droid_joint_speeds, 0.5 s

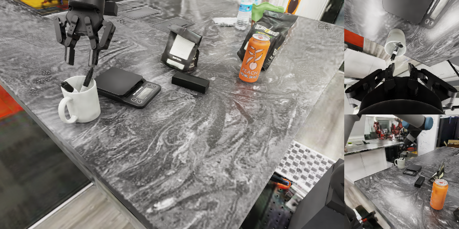R joints -186 -55 73 -82 -60 47, 640 189 168, -32 53 -78, -86 -50 1, 42. Camera 207 454 416, 42 -64 -65, -80 -59 6

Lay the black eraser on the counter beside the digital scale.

[0.00, -0.03, -0.06, 0.09, 0.00, 0.00, 0.51]
